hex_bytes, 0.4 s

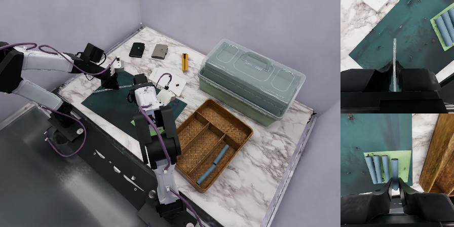R -77 773 435, 24 94 22, 73 -2 -69, 17. L -267 774 636, 68 72 15, 23 -1 -97, 6. Camera 831, 0 85 52, 100 0 0

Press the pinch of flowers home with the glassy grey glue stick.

7A67F98DA81C808804E3C7637FC8B6803806803FFF
